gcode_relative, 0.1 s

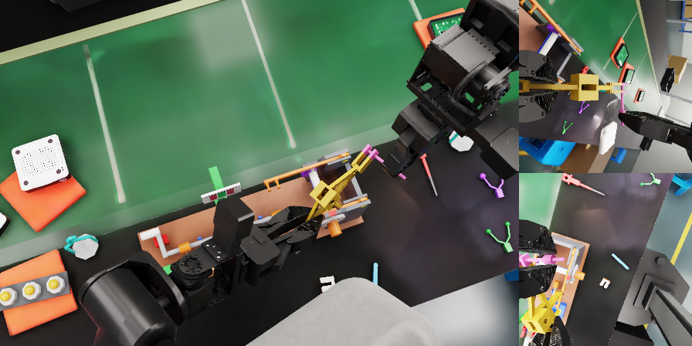R 324 -248 325, -16 15 -98, -32 93 20, 11. L 305 -111 262, 23 -87 -43, -87 -38 31, 8. Camera 153 38 1142, 28 -9 -96, -32 -95 0

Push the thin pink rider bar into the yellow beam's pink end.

T1 G91 G1 X0.0 Y-0.1 Z-0.9 A0.5 B-1.0 C0.0 S0.0
T2 G91 G1 X0.0 Y0.0 Z0.0 A0.0 B0.0 C0.0 S0.0
